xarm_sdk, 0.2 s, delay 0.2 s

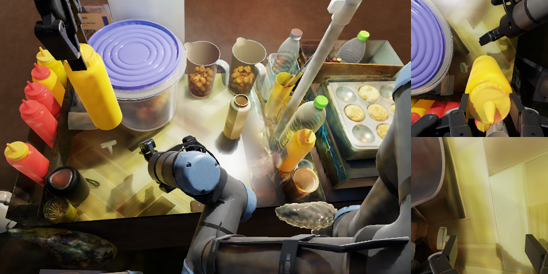R 347 147 65, 39 44 -81, -68 -45 -57, 74. L 359 206 452, -1 1 -100, -98 -20 0, 46. Camera 56 24 743, 50 -4 -87, 2 -100 6
right.set_servo_cartesian([346.7, 146.7, 65.0, -144.7, 7.0, -51.7])
right.set_gripper_position(722)
left.set_servo_cartesian([359.2, 206.5, 452.1, 179.8, 0.7, -78.3])
left.set_gripper_position(443)

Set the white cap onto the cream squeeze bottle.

right.set_servo_cartesian([383.1, 187.6, 64.0, -165.0, 19.3, -105.4])
right.set_gripper_position(674)
left.set_servo_cartesian([368.5, 302.9, 432.4, 179.8, 0.9, -35.2])
left.set_gripper_position(54)
